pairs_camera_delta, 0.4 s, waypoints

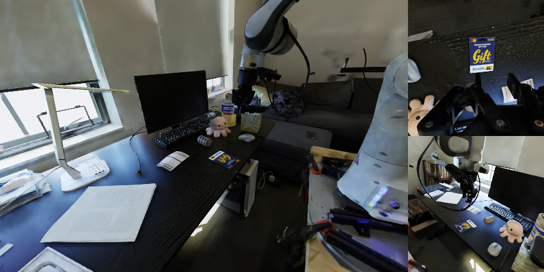R 155 -106 660, -14 92 37, -71 17 -69, 45. Camera 452, -5 -90 -44

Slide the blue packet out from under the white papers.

position x=-74 y=+146 z=+68 rotation rx=-12.3 ry=-3.5 rz=+6.3 grip=+1
